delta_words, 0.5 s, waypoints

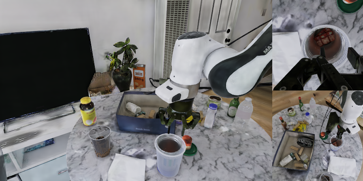R 137 405 466, -3 100 7, 97 5 -25, 46. Camera 595, -1 45 89, 100 2 0

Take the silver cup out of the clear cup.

R left 19 down 65 tipnear 4 ccw 9 tipright 2 open 1
